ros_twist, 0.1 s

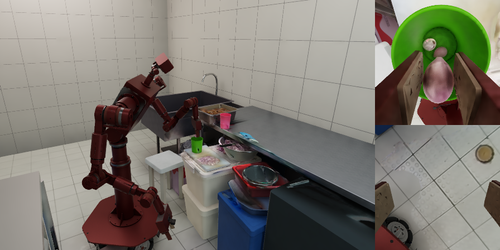R 429 -398 -139, 33 2 -94, 0 -100 -3, 74. L 515 343 158, 8 3 -100, 35 -94 0, 22. Base. Head 32 58. Camera 651 -1479 908, -11 93 -34, 99 12 0

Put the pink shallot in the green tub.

right_twist: {linear: {x: 0.000, y: 0.000, z: 0.000}, angular: {x: 0.00, y: 0.00, z: 0.00}}
right_gripper: {position: 0.074}
left_twist: {linear: {x: -0.009, y: -0.017, z: -0.036}, angular: {x: -0.03, y: 0.03, z: -0.01}}
left_gripper: {position: 0.019}
cmd_vel: {linear: {x: 0.000, y: 0.000}, angular: {z: 0.00}}
head: {pan: 0.00, tilt: 0.00}
